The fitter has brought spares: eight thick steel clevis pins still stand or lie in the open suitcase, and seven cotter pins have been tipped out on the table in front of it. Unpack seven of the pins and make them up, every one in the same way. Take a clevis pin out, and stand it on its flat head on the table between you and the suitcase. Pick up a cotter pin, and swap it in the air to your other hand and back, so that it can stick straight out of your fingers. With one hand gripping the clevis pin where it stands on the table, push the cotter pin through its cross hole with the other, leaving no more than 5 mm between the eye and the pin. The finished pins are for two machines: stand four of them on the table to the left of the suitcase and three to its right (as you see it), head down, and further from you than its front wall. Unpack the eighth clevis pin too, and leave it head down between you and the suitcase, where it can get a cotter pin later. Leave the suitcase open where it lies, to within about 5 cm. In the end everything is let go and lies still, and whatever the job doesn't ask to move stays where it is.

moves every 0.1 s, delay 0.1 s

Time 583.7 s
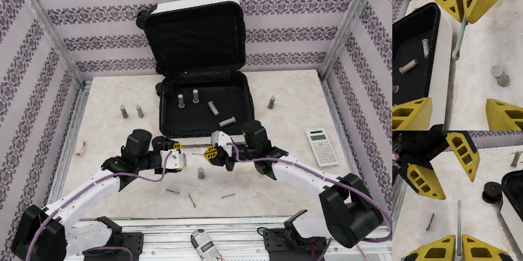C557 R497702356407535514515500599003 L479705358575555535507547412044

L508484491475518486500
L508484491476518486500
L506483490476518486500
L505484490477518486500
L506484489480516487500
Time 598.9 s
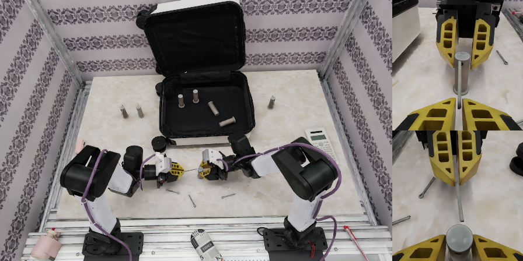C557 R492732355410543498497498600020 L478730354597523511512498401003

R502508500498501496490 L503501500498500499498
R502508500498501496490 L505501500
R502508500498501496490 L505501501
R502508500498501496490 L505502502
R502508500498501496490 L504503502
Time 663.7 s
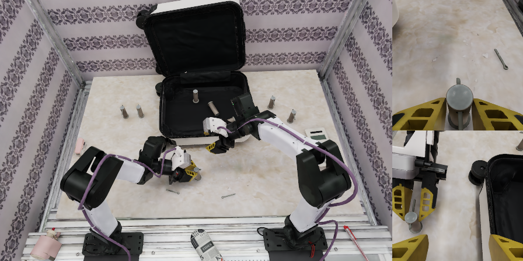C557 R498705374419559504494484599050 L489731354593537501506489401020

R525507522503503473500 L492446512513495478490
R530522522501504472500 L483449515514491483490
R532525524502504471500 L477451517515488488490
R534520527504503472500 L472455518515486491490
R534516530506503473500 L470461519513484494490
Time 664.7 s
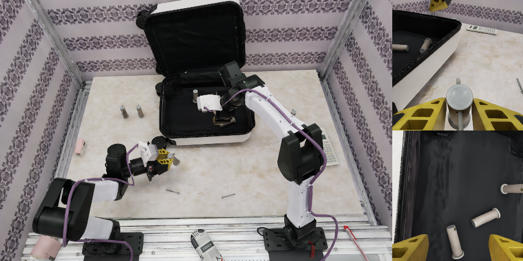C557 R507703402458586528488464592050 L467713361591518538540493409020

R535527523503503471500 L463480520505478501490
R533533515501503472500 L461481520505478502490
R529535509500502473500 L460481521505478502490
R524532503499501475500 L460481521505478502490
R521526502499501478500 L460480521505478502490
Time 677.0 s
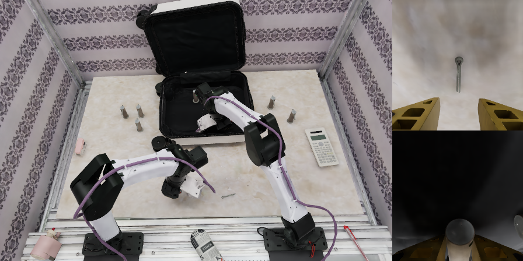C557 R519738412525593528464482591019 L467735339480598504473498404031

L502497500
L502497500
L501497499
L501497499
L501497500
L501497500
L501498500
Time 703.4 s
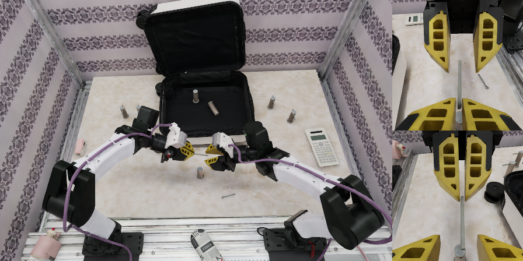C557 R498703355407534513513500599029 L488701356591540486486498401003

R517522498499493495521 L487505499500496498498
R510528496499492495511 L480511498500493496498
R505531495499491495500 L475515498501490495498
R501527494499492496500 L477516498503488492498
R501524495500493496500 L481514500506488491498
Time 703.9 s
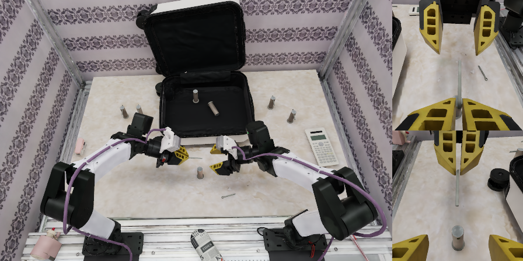C557 R501711355408539506507499600050 L482708356592539491493493400003

R501519496500495497500 L485516502507488490498
R501517496500495497500 L488516506508488490498
R500514497499496498500 L490513507508489490498
R500512497499496498500 L492509508509490491498
R500510497499497499500 L493507508508492492498
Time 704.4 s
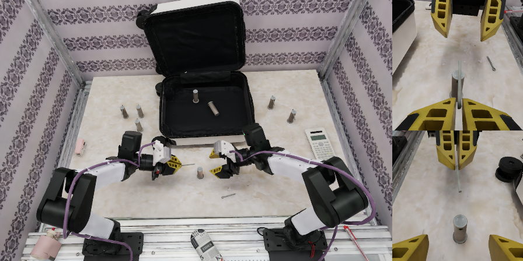C557 R501718355409542502502499600050 L476719354595532505508493401003

R499509497499497499500 L494508506507493494498
R499508497499497499500 L494506505506493495498
R499508498500497499500 L494505503506494495498
R500505499 L494505503505494496498
R499503499 L494505503504494497498
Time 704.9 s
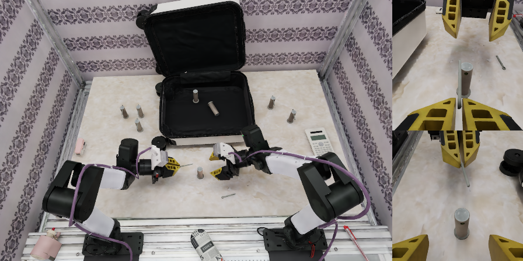C557 R501722355410544500500500600050 L474723355596526512514495401003

L494504503504495497498
L494504502504495497498
L494505501504494498498
L494504500504495498498
L495501501504495499498
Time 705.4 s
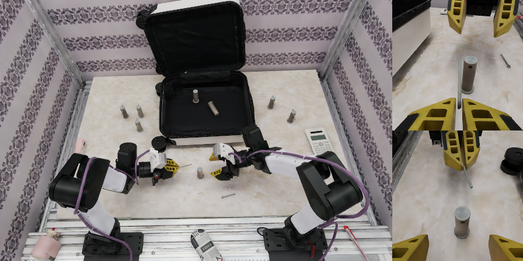C557 R501722355411545500499500600050 L473726356596523515517495402003

L495500502504495499498
R499498500 L495499501503496500498
L495501500502496500498
L495501500501496500498
L496501500501496500498
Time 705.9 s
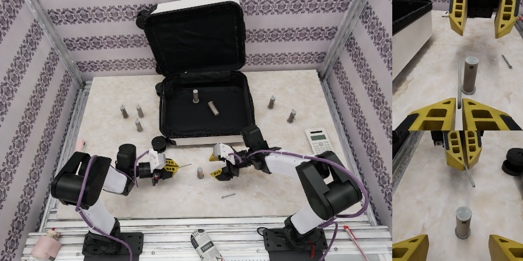C557 R501722354410544499498500600050 L473726356596522517518497402003

L496501501501497500498
L498500502502497501498
L498500503
hold
hold
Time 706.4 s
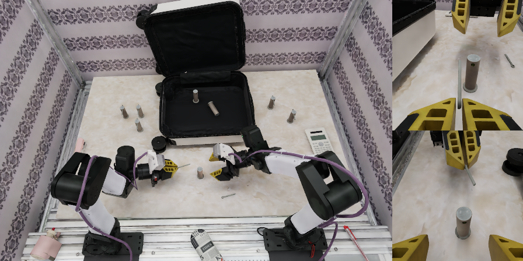C557 R501722354410544499498500600050 L472726356596522520521498402003

hold
hold
hold
hold
hold
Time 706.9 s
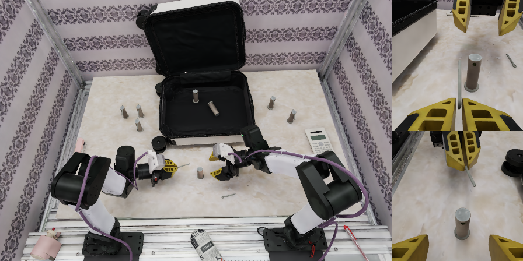C557 R501722355410544499498499600050 L472727356595522520521498402003

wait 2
R496506500 L501500498
R492511501 L501501497
R488514503 L502502496
R485513505 L502503496
R486510507503502501500 L503503496
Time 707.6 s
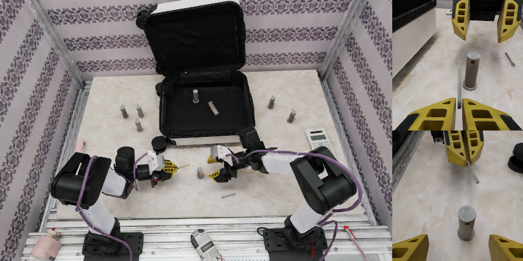C557 R499726353411545495496502600050 L472727356595523521522497402003

R487508509503503501500 L503504496501499500498
R489506510504503501500 L504505496
R490506509504503501500 L505507496
R491504509504504501500 L505507497
R492504509504504500500 L505507496
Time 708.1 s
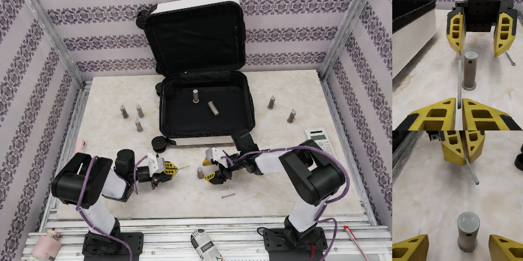C557 R495730354410544494495503600050 L472728354595522522523500403003

R492504509504504500500 L505506496
R493505508503504500500 L505506496
R493504508503504500500 L505507497
R493503508504504500500 L506506498
R494502507504503500500 L506505498
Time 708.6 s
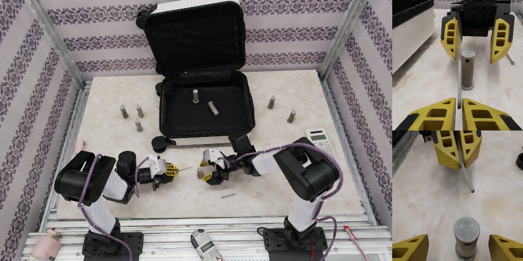C557 R493732354410544494495503600050 L473728354595522522523500403003

R496501507504503500500 L506505499
R497500508503504500500 L505505499
R498499508503504500500 L505505499
R498499507503504500500 L505504499
R498500507503503499500 L505504499
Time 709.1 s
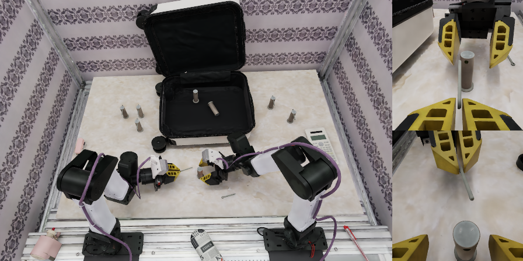C557 R492733354410543495495502600050 L474729353595522522523500403003

R498500506503503499460 L504504499
R499500504502502500460 L504505499
R500500502501501500469 L503505499
R500500501501500500481 L503505499
R500500501501500500481 L502503500
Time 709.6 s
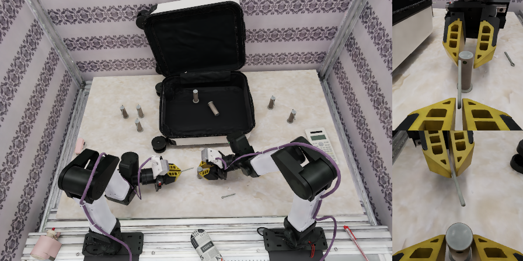C557 R491733356410544498498500600020 L475729353595522522523499403003

R500500501501500500481
R500503500501500499490
R500506500501500497490
R501507500
R501506500
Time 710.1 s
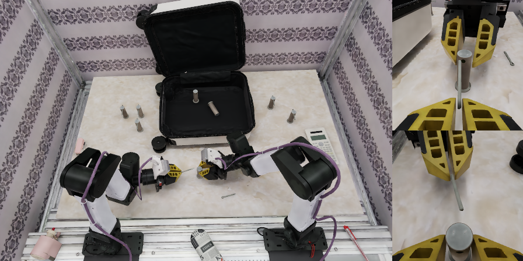C557 R491733356410544498498500600020 L475730353595523522523498403003

R501506500
R501506500
R501506500
R501506500
R502506499
R502506499
R503506499
R503506498498501498490
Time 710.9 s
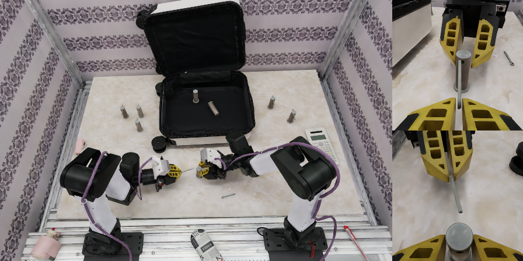C557 R491733356410544498497498600020 L475730353595523522523498403003

R503506498498501498490
R503506498498501498490
R503505498498501498490
R503505498498501498490
R503505498498501498490
R502505498
R502504499
R502504499 L501501499
R502504499 L502502499
R502504499 L503502499
R502504499 L503500500
R502504499 L502498501
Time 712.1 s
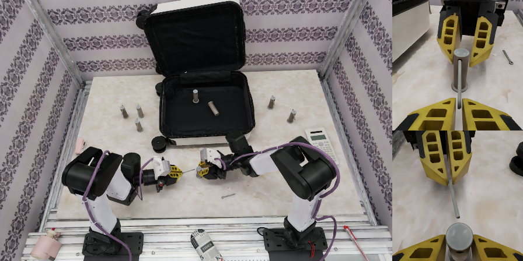C557 R491733356410544498497498600019 L476731353595523521522497402003

R502504499 L501497501
R502504499 L500498502
R502504499 L500498501
R502504499
R502504499
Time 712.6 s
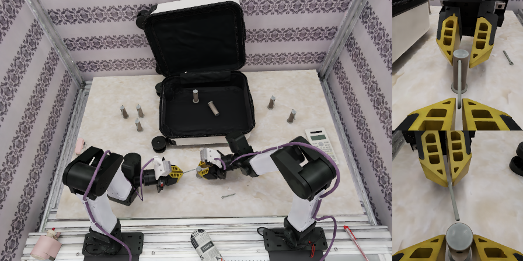C557 R491733356410544498497498600019 L477731353595523521522498402003

R502504499
R502504499
R502504499
R502504499
R502504499
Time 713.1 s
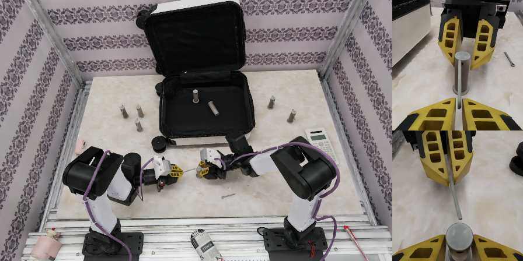C557 R491733356410544498497498600019 L477730353595522522523499403003

R502504499
R502504499 L501501499
R502504499 L503501500
R502504499 L505502500
R502504499 L504502500
R502504499 L503503500
R502504499 L502504499
R502504499 L501505498
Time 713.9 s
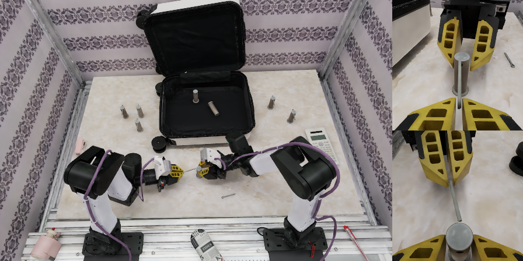C557 R491733356410544498497498600019 L477730353595522522523498403003

R502504499 L499506497
R502504499 L499506496
R502504499 L499506495
R502504499 L500505494
R502504498 L502506493
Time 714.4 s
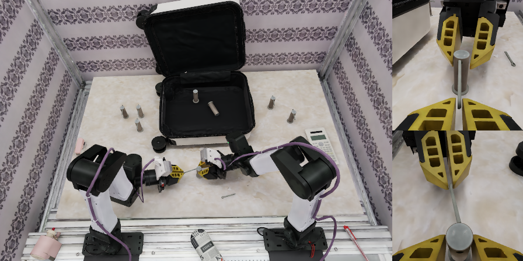C557 R491733356410544498497498600019 L477731353595522522523499403003

R502504499 L504505492
R502504499 L504504491
R502504499 L504503491
R502504499 L503503490498501501498
R502504499 L502503490497502501498
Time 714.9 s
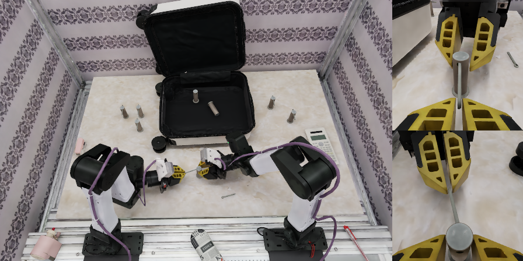C557 R491733356410544498497498600020 L479731353595522524525501403003

R502504499 L501503490497502501498
R502504499 L501503490497503501498
R502504499 L501503490497503501498
R502504499 L500500500500500500498
R502504499
R502504499
R502504499
R502504499
R502504498
R502504499
R502504499
R502504498
R502504499
R502504499
R502504499
R502504499 L500499503497505503498
R502504499 L499498506495511507498
R502504499 L499496508494513510498
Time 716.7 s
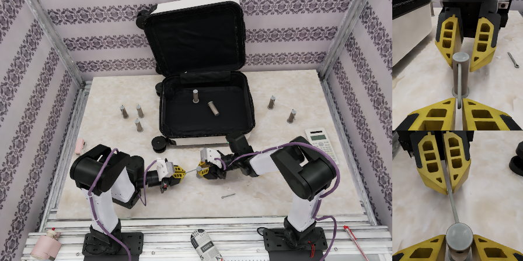C557 R491733356410544498497498600020 L479731353594523523524500403003

R502504499 L500495508496514511498
R502504498 L499495507498511509498
R502504498 L498494507499510509498
R502504498 L497493507500509509498
R502504498 L499493506500506507498
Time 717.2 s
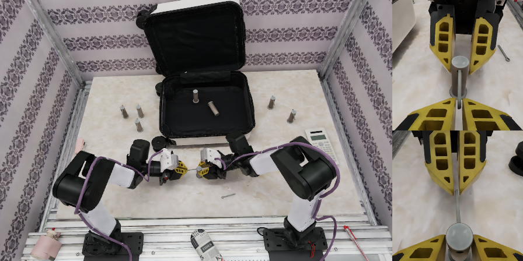C557 R491733356410544498497498600020 L481730355593535507508496400003

R502504498 L501494505501503504498
R502504498 L504494505
R502504498 L507494506503500501498
R502504498 L509494507503500501498
R502504498 L511494507
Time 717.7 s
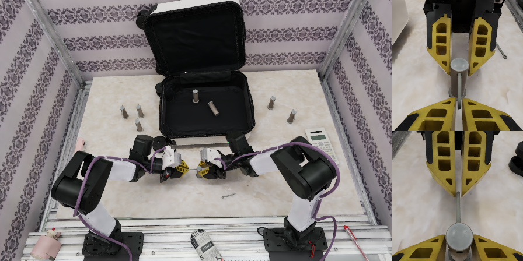C557 R491733356410544499497498600020 L482729355592539502504496400003

R502504498 L512494507
R502504498 L513494508
R502504498 L513494508
R502504498 L513495508
R502504498 L511496508
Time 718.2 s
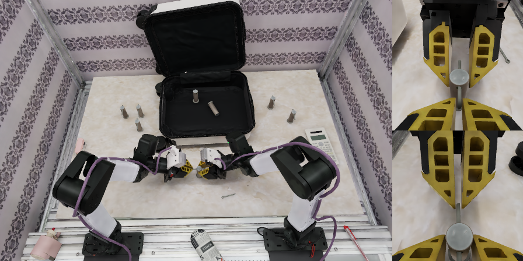C557 R491733356410544498497498600020 L486729355591541503505497400003

R502504498 L511495508
R502504498 L511495508
R502504498 L511495508
R502504498 L508495508
R502504498 L506495508
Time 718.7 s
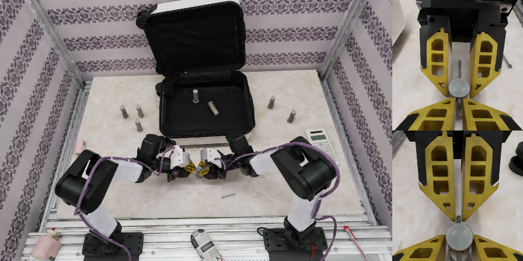C557 R491733356410544498497498600020 L488729356591541503505496400003

R502504498 L506495508
R502504498 L506495508
R502504498 L506495508502500498498
R502504498 L506495508502500498498
R502504498 L505495508502500498498
R502504498 L506495508503501498498
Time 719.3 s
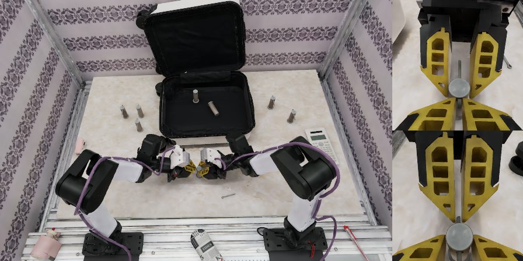C557 R491733356410544499497498600020 L488729356591541503506495400003

R503494498498500503490 L506495507503501498535
R504484499498500507490 L506495508503501498535
R504484498498500507490 L498495507503500498522
R504486496498500506490 L487496505
R503486496498499506490 L478492503501498499514
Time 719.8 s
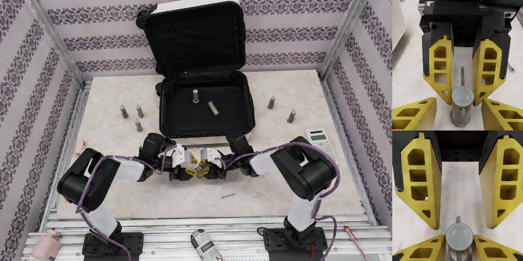C557 R491733356410544499498498600020 L490729357592540503505497400037

R503486496498499505490 L472487503500497500514
R503486496499499505490 L475474503500493500507
R503486496499499505490 L481463503499491500500
R502486496499499505490 L487468501499492501500
R499481497500498509490 L490471507496488502500
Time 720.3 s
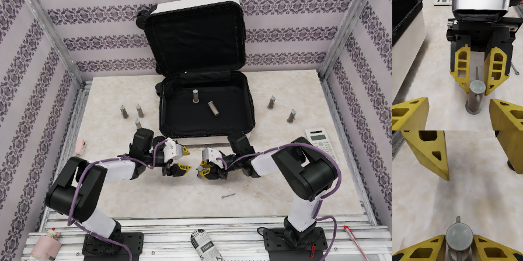C557 R492733356410544499499500600020 L484720360592537510511501401050

R497476498500497512490 L491471515494484503500
R496472499502497514490 L493468518495482503500
R496462501504497519490 L494467524496479503500
R497452503507498524490 L495471529496476503500
R503446507510500525490 L496484536495474503500
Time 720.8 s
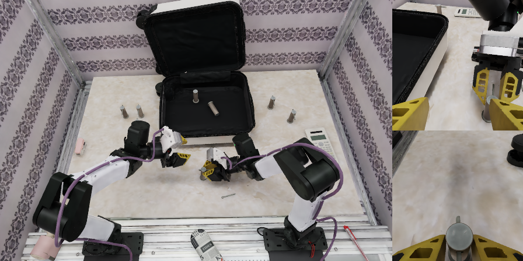C557 R495732354408539500504509600020 L483707366589537525527499404050

R507440512513502525490 L495492541496472503500
R516441515516505520490 L494498545496471503500
R522443516517507516490 L495501550497471502500
R526448516518508512490 L495500552499471502500
R528454516517509510490 L495497553501471501500
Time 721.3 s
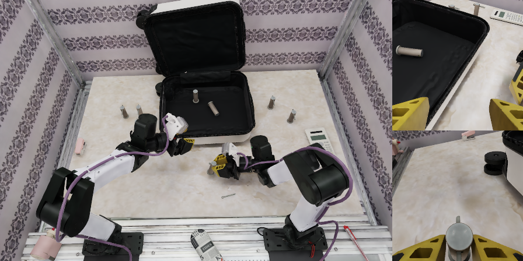C557 R505724358405527514518512598020 L485706379578543545552494415050

R529460515516509507490 L495493553502470501500
R530462514515510506490 L494492554503470501500
R530463515514510505490 L493492554503470501500
R531466514512510504490 L492493553503470501500
R532470513511510503490 L491494552503470501500
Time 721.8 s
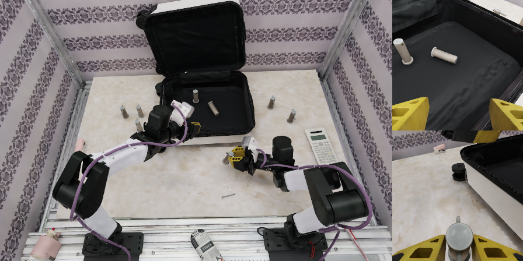C557 R520717364409522536538508592020 L487707397561545565575494434050

R532471512510510502490 L491495550502470501500
R532472512510510501490 L489497549501470502500
R532472512510510501490 L488499548500469502500
R533472512510510500490 L486502546499469503500
R533473512510510500490 L485506543498469504500
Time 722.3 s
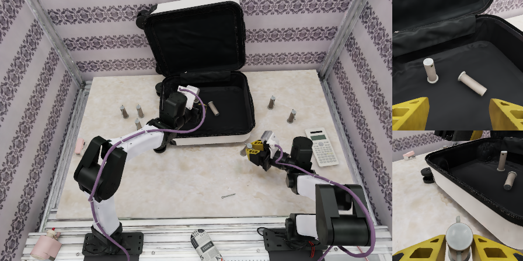C557 R537713369420522555558507581020 L490704415540543581591494459050

R532472512510510499490 L484509541497469504500
R532471513511509499490 L483511540496470505500
R533469515511510498490 L482514535496471505500
R534467517512510497490 L481517530496473506500
R534464518512510496490 L480520522496476506500
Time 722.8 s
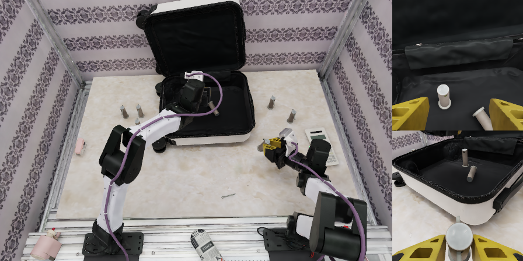C557 R553712372433524571574510567020 L492704433515543589599493487050

R536460521513511495490 L481520517496479506500
R533459528514512494490 L481518513496481506500
R530461534515513493490 L482515511497483506500
R523467542515514493490 L483513509497485506500
R521471550515516493490 L483513506497487506500
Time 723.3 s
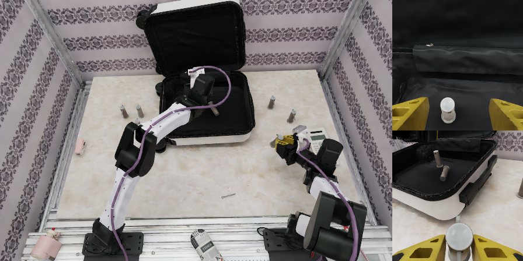C557 R564712376447526580584512552020 L491708441498545589600494505050

R518470558516517492490 L484513505497488506500
R514464562519517491490 L484513505497489506500
R515459566522518490490 L485513505497489506500
R514453554523514491490 L485512502497491506500
R514452555524515491490 L485512502497491506500
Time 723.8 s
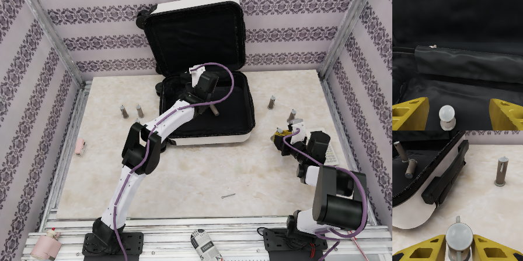C557 R568720389463535586593513535020 L491710444492546588599494513050

R513452558524516491490 L485511500497492506500
R510451552524512492490 L486509500498493506500
R511452554524513493490 L485509498498494506500
R512452555524515493490 L486509498498494506500
R508450551524512494490 L486509498498494506500
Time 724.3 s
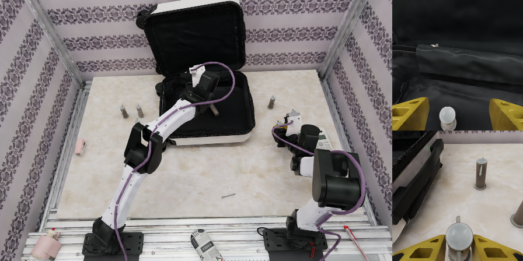C557 R571724399478538590598508520020 L491711444489547588599494515050

R507450552523512494490 L486508498498494506500
R508456549519512494490 L488507499499496505500
R507465551515511494490 L492505500499497504500
R505476542510508495490 L494502501
R504486533504505495490 L496502501
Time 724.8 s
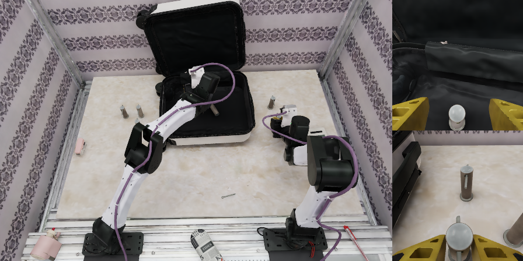C557 R572727410490540591600503509020 L488712444484547587598498519050

R502484527505504496490 L498501501
R501484525506502496490
R499482526508501496490 L501497501
R499479526509501496490 L501497501
R498484523508501496490 L501498501
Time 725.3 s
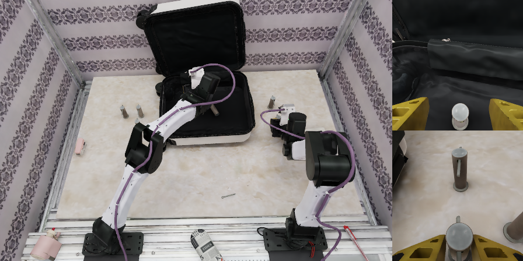C557 R574732411494549587600503506020 L488713444482547586598500520050

R498489521506500496490
R498489520506500496490
R498492519506500496490
R498495517505500496490
R498496516505500496490
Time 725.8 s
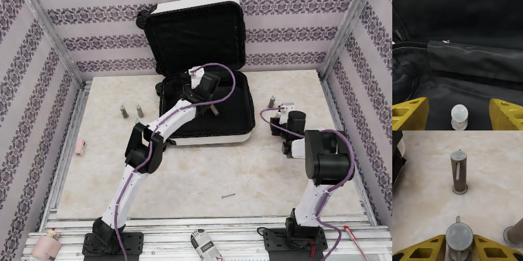C557 R574733413494549587600502505020 L488713444482547586598499520050

R498498515504500496490
R498501513503500496490
R498504513503500496490
R498506512502500496490
R498506511502500496490
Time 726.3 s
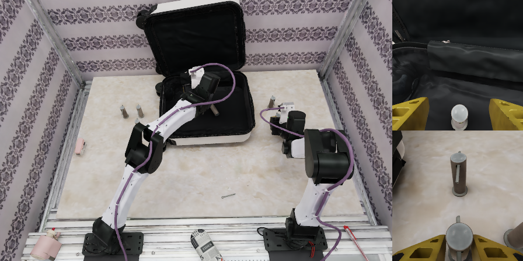C557 R574733414494548588600502505020 L488713444482547586598499520050

R498506510501500496490
R498506509501500497490
R498506509500500497490
R498506509500500496490
R498506509500500496490
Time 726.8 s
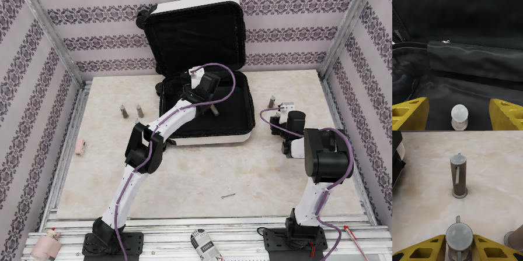C557 R574733414494547588600502505020 L488713444482547586598500520050

R498506507500500497490
R499506502
R499506499
R500506498
R500506498
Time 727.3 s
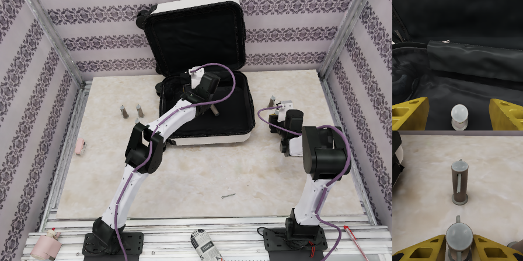C557 R573733417495545589600499506020 L488713444482547586598500520050

R500505499498500500532 L500507502
R500504500498500500532 L501513504
R500503500498500500526 L501521505
R500492503 L501525506
R500479501504500499500 L501522506
R500470498505500499500 L500520506502500498500
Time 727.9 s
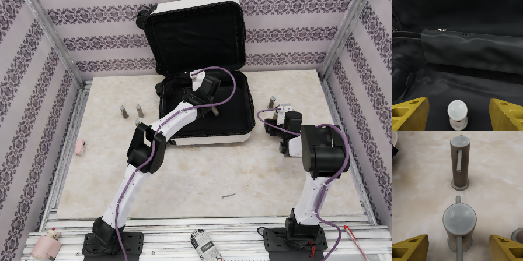C557 R573738415495551586600500505050 L489719445482548586598501520050

R500459491506500499500 L498520504
R501445486508500499500 L497521503
R498443479507498498480 L496521502
R496451475504496497480 L496519502
R490468471499491494489 L495518501
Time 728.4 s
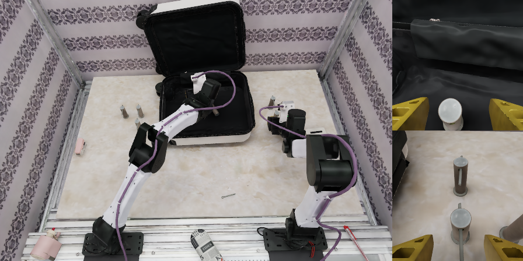C557 R573727411496550587600499506037 L490723446483547587598499519050

R484481467495487491500 L495517501
R477491465492483488500 L495517501
R472495463491479487500 L495518501
R470496463491478487500 L495516500
R470497462491477487500 L494514500
